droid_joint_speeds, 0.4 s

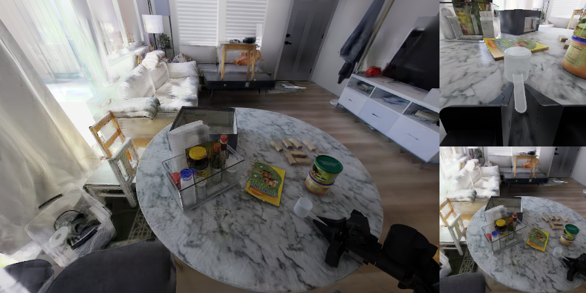R joints -6 120 27 76 -6 -2, 429 -31 16, 96 -1 -28, -1 -100 0, 11. Camera 430 393 517, 60 -51 -62, -63 -78 3

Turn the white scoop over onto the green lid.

[0.01, -0.32, -0.03, -0.17, 0.05, -0.08, 0.95]
